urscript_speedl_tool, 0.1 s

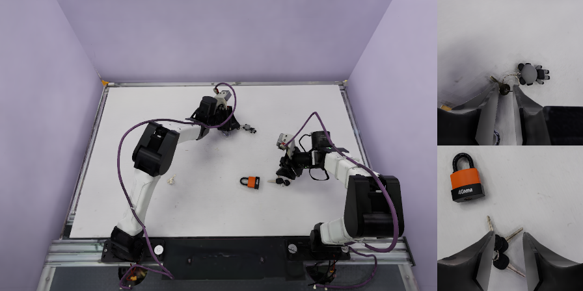R 212 889 432, -73 63 27, 41 8 91, 35. L 58 926 661, 72 47 51, 70 -52 -49, 16. Camera 953, -1 86 51, 100 2 0

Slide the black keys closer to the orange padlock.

speedl(in_tool([-0.028, -0.026, -0.006, 0.22, -0.31, -0.34]), a=5) # right
rq_move(151) # right
speedl(in_tool([0.020, 0.017, -0.069, -0.05, 0.05, 0.04]), a=5) # left
rq_move(209) # left
